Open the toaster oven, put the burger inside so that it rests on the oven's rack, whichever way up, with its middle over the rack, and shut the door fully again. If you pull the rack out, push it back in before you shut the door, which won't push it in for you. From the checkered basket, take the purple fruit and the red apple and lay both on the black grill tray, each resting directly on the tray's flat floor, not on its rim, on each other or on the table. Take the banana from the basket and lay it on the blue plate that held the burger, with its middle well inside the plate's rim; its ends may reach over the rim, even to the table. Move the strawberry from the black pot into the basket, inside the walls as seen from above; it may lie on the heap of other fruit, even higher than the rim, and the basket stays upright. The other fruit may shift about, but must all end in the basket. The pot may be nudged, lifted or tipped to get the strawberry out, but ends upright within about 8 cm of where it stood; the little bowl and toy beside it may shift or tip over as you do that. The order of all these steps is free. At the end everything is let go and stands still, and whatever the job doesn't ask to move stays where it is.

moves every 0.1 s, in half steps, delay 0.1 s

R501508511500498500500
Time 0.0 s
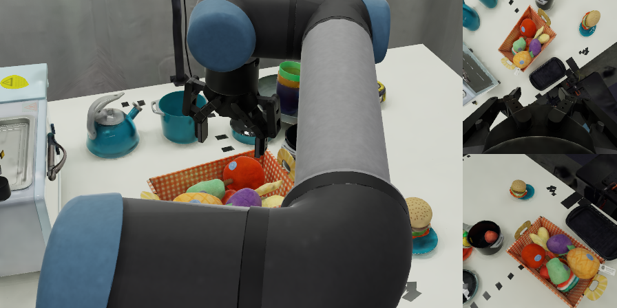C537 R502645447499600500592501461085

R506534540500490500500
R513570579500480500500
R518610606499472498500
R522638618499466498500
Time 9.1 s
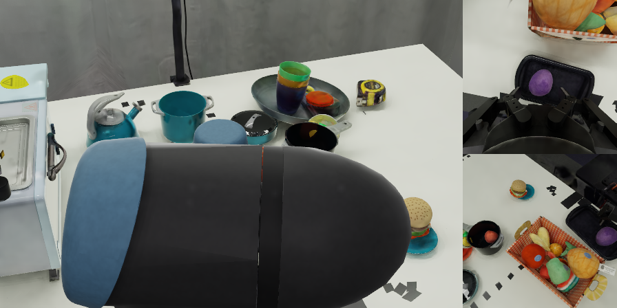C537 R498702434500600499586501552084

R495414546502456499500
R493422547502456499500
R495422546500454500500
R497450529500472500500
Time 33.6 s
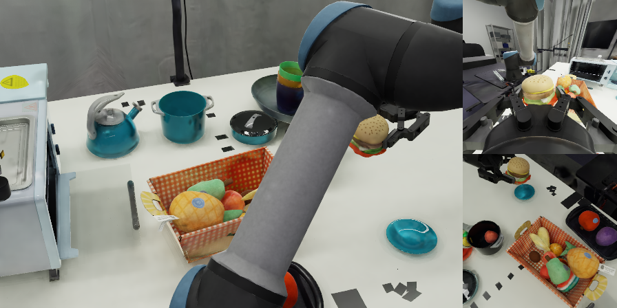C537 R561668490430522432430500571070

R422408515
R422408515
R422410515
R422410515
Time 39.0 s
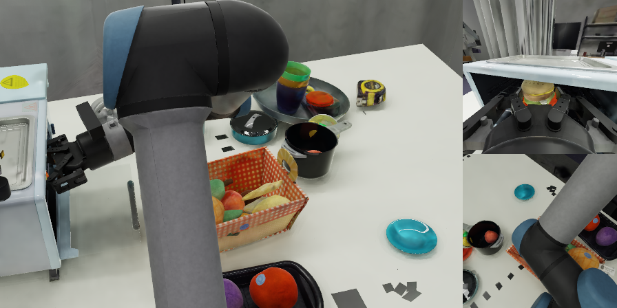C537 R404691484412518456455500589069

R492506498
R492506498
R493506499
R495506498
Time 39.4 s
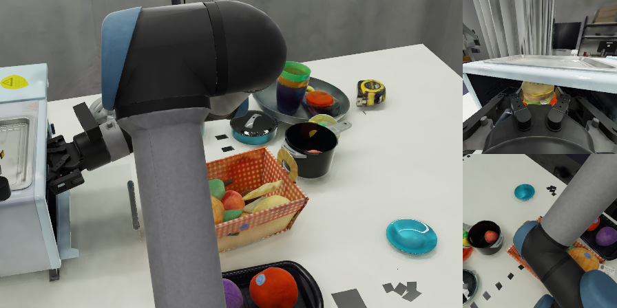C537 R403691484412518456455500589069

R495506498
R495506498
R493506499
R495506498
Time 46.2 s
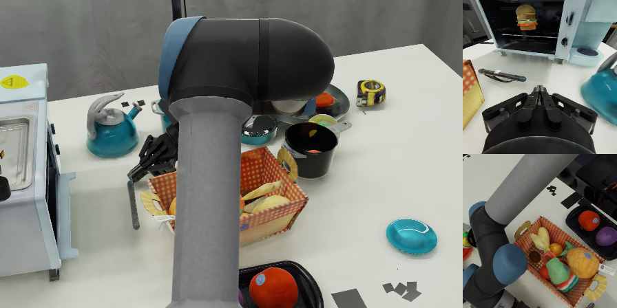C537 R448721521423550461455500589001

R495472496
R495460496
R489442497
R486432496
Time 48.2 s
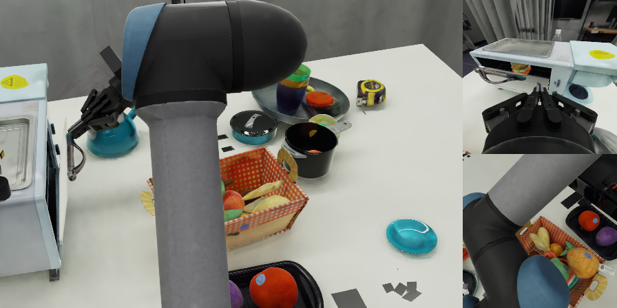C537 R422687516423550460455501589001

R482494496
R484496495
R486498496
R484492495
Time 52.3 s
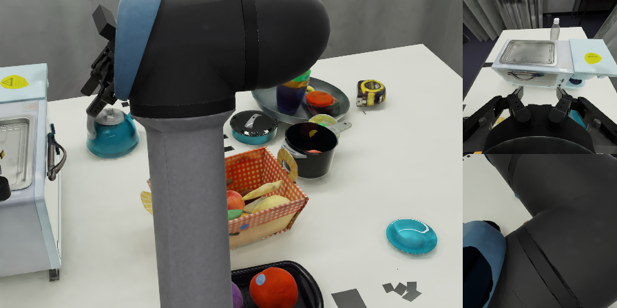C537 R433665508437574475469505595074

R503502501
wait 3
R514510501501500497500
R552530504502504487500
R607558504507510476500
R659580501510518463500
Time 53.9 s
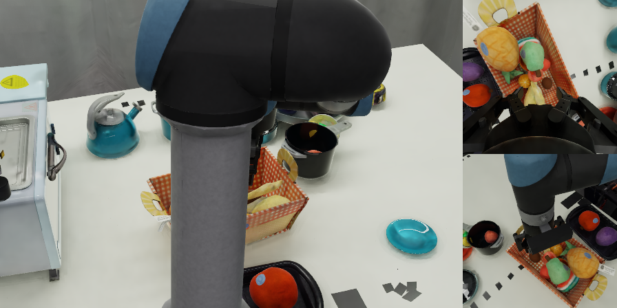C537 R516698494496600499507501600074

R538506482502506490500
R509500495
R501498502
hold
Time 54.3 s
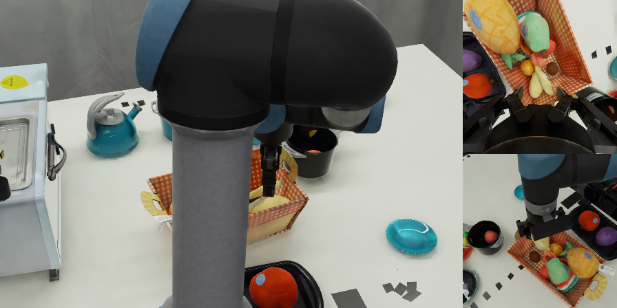C537 R520699492500600499509501600074

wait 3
R499510503500490500500
R500522504500482500500
R500520504500484500500
R500524500500492500500
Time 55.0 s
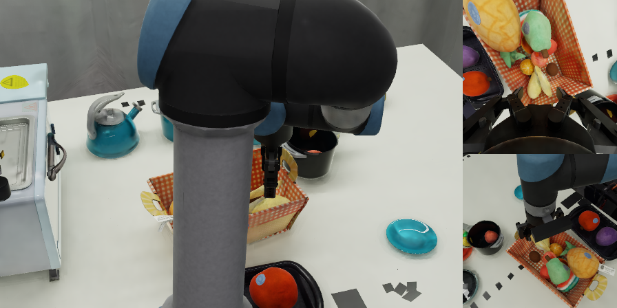C537 R520701493500600500503500600074

R499528498
R499536498
R499528498
R499528498
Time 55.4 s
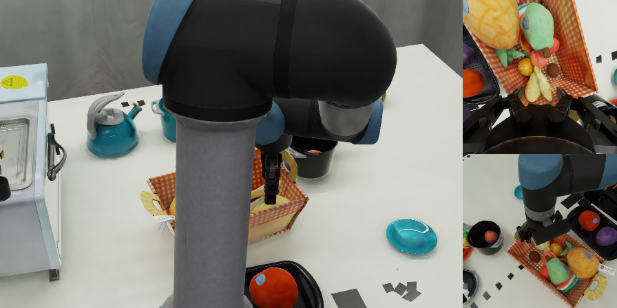C537 R521706493500600500501500600074

R499532498
R499528498
R500522496
R500518496
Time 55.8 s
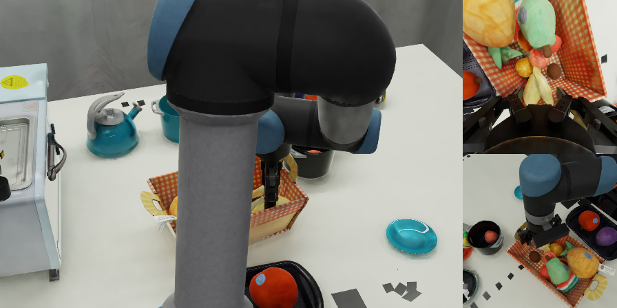C537 R521710493500600500501500600074

R498520496
R499518498
R499512498498500501460
R500508496498500501460
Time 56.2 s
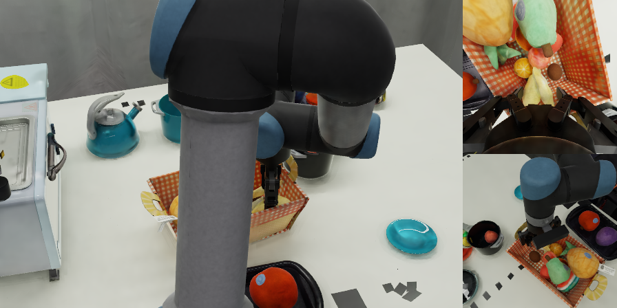C537 R521712493500600500501500600073

R498506496498500501460
R498504496500500500460
R499504498500500500460
R499504498500500500460
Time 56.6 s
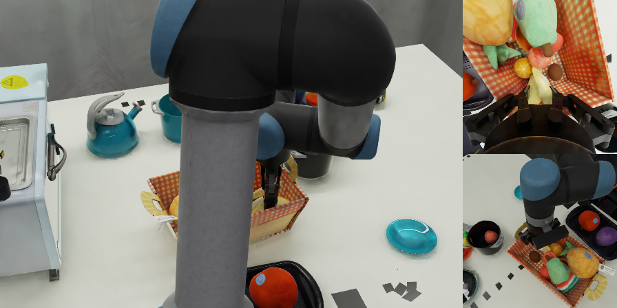C537 R521713493500600500501500600042

R499504498498500501460
R499504498498500501460
R499504498
R499504498
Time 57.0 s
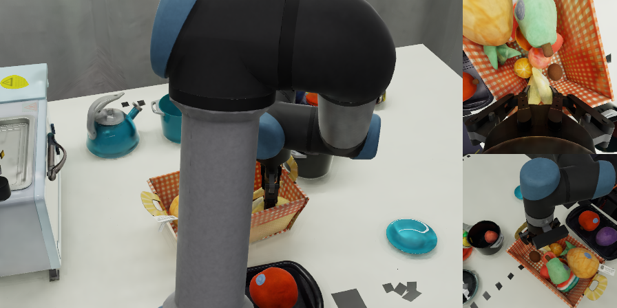C537 R521713493500600500501500600042

R498504496
R498504496
R499480498
R499454498
R499416498500500500460
R499394498500500500463
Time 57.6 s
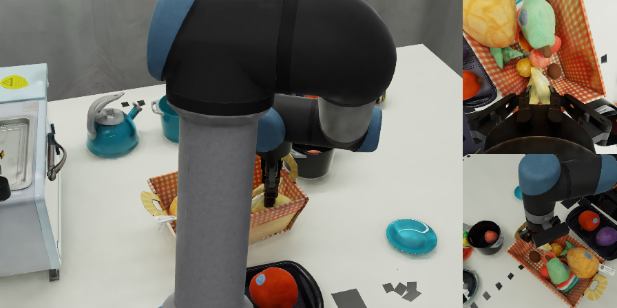C537 R521707493500600500501500600037

R506380499500496500463
R512380498500492500463
R531386495500480500490
R544390493502470499490
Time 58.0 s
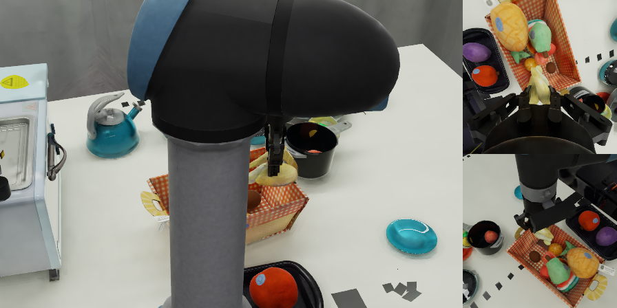C537 R522687492500600499498501600037

R559394491502462499490
R561398490500460500490
R542434494500474500490
R517472498500488500490
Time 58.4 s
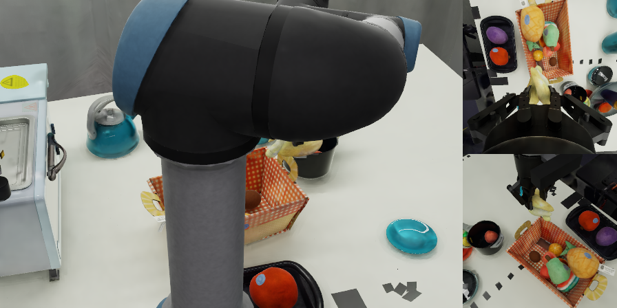C537 R532668491500600500476500597037

hold
hold
hold
R515510503499498498490
R558536507495492496490
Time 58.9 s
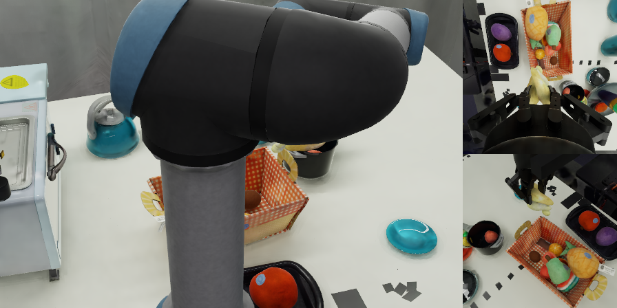C537 R533667491500600500473500596036

R618574512489486492490
R668608505483480489490
R695630491477476487490
R700636471476474490490
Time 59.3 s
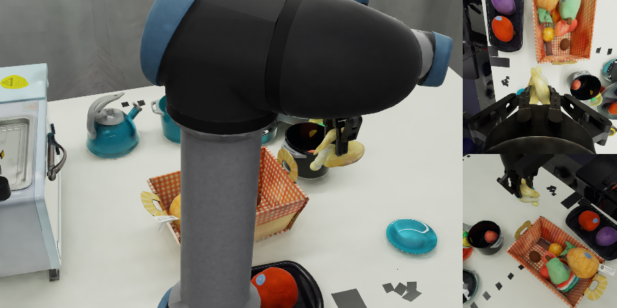C537 R559683492507599491463511592036

R683628457476476493490
R646608451478480498490
R593572462486486499490
R541536478494494501490
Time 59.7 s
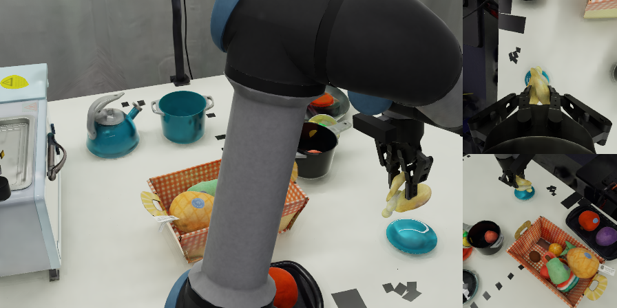C537 R588703485512597480452523584036

R510510493
R499504498
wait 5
R504508498
R508516498
R505524497
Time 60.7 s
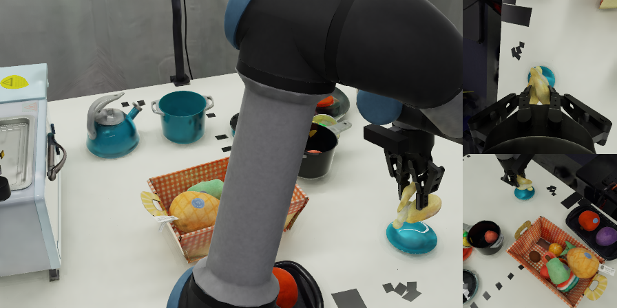C537 R589704484512597479451524584036

R502528499
R499524498
R500518500
R499508498498498501539
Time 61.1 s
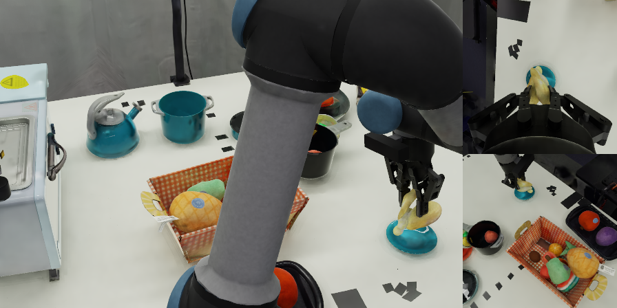C537 R590709484512597480451524584036

R499504498498498501539
R499500498500500500539
R500500500500500500529
R500500500500500500517
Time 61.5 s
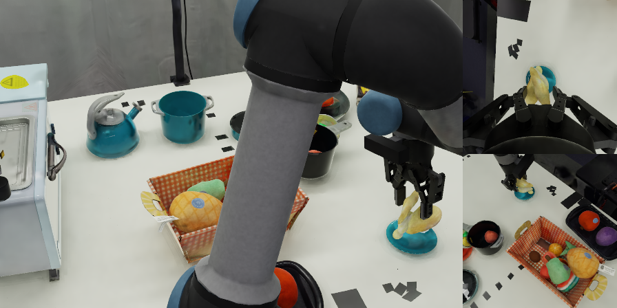C537 R590709484512597479451524584065

hold
hold
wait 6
R494456510
R488412520
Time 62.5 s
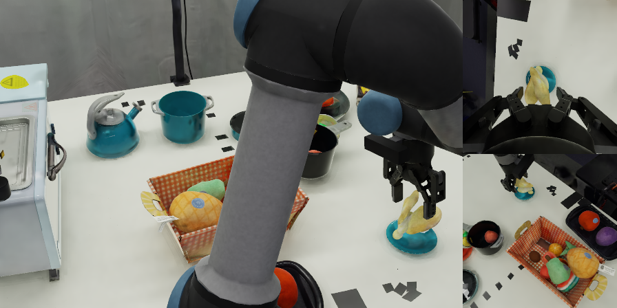C537 R590709484512597479451524584075

R477380533496494509460
R471382538493486517460
R464386547489480526460
R462392548489478531475
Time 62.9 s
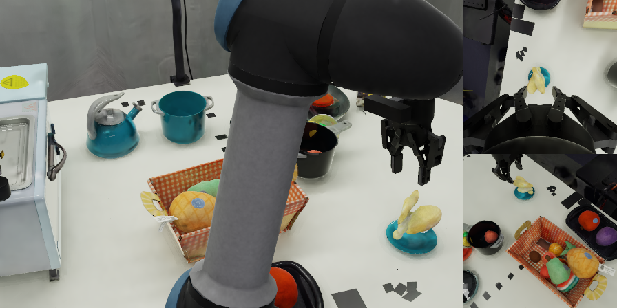C537 R585690489506597476445523580049

R460394548487476532491
R461398546488474533500
R474436532492484520500
R490476515496494509500
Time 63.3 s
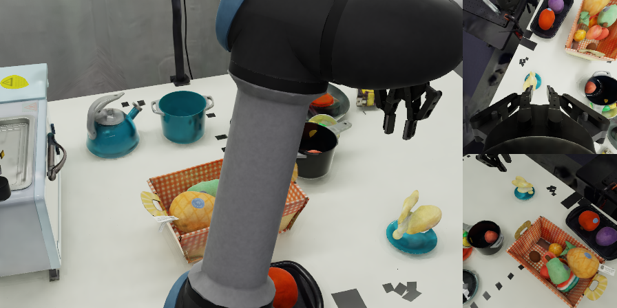C537 R579671497491595469430517570032

hold
hold
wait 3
R498502510499498503500
R495510530498492508500
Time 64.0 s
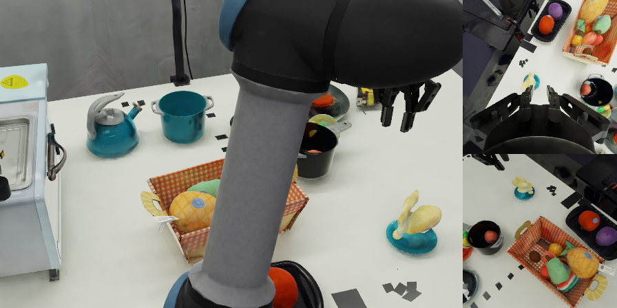C537 R578669498490594467429516568032

R490524558495486516500
R482540585490482524500
R472554601488478529500
R463568608487476532500
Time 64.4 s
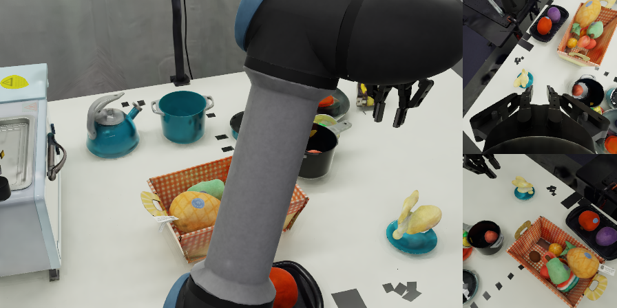C537 R576674509483591462422511562032

R455580606486474533500
R448588598486476533500
R444590582487478532500
R445582563490482528500
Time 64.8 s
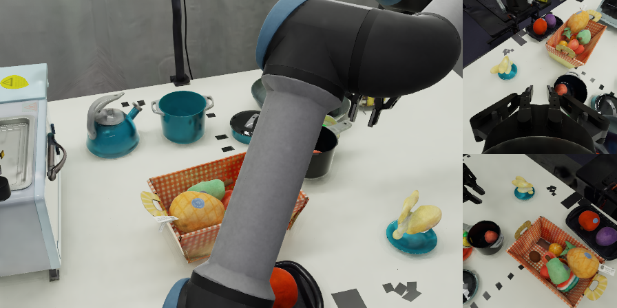C537 R568688528472583451412499548032

R454566545491486521500
R469544528493492513500
R486520512497496506500
R496506502
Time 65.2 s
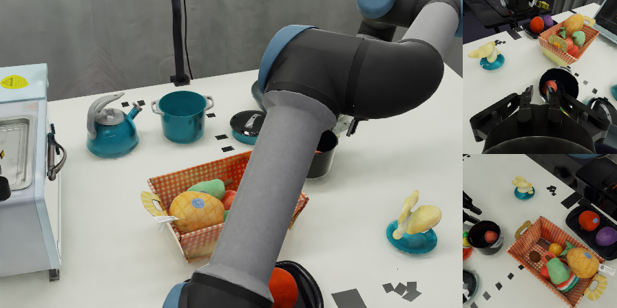C537 R560700536466576445410490541032

hold
hold
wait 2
R497512495
R497522490
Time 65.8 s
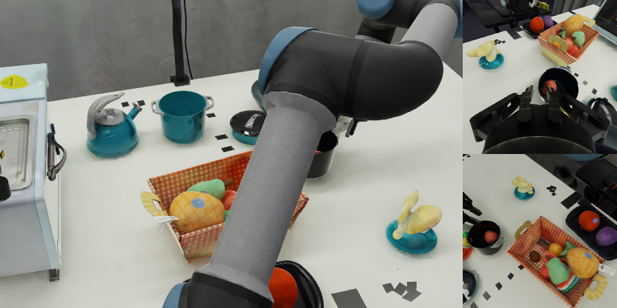C537 R560700536466576444409490541032

R497520490
R495514491
R493512488
R491518482
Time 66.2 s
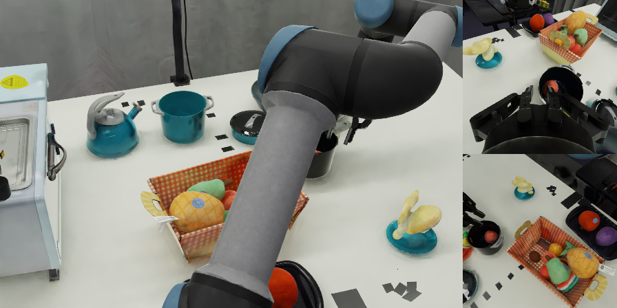C537 R559705533466576444409490541032

R489518483
R492512489
R493508490
R495506491
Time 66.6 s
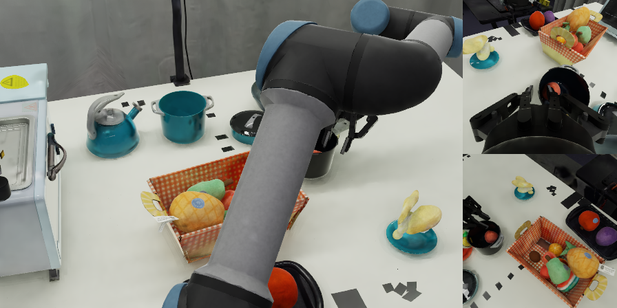C537 R557708531466576444409490541032

R495506491
R494502494
R496498497502502499468
R497496499502502499468
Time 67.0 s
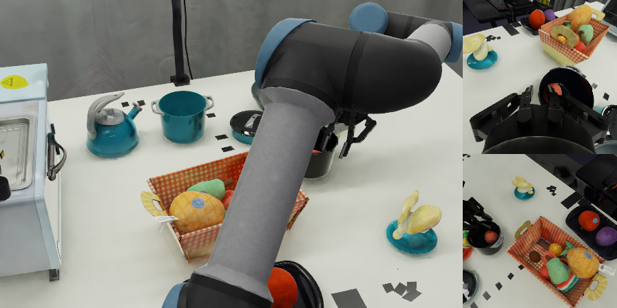C537 R556710529466576444409489541030

R500494500502500499470
R500494500500500500486
R502494499500500500492
R501496502500500500492
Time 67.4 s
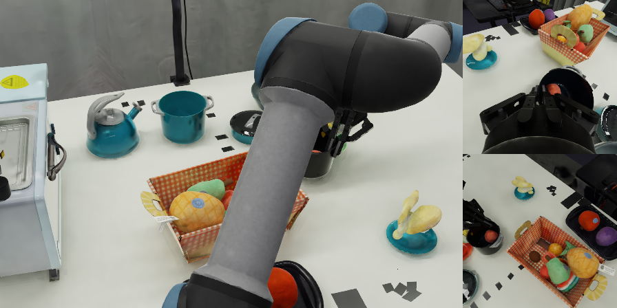C537 R556710529466576444410489541008

R502498499502500499492
hold
hold
hold
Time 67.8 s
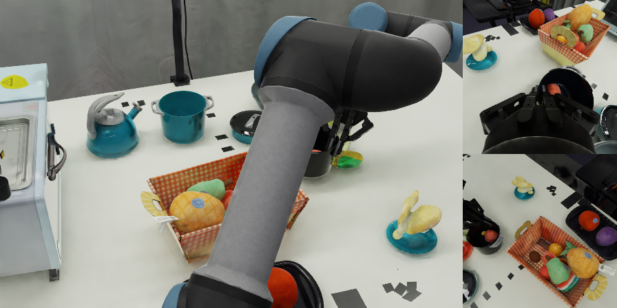C537 R556709529466576445410490541008

hold
R501472502
R501442502
R499398498
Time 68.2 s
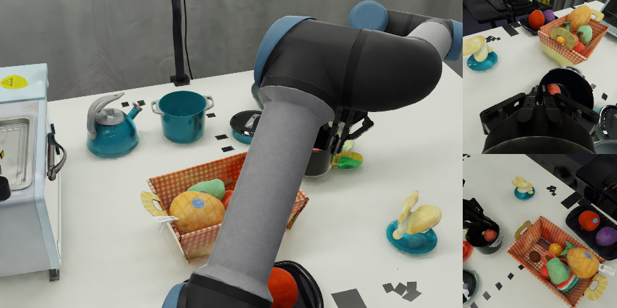C537 R556707529466576445410490541008

R497378495503502496492
R493368479509508486492
R488374465515512476492
R483386450522516468492
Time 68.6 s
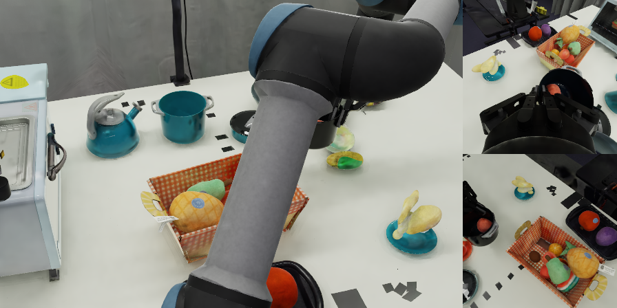C537 R556686527468579448410493544008

R482396449522518465492
R482404444524520464492
R482404444524518464492
R478404442524518464492
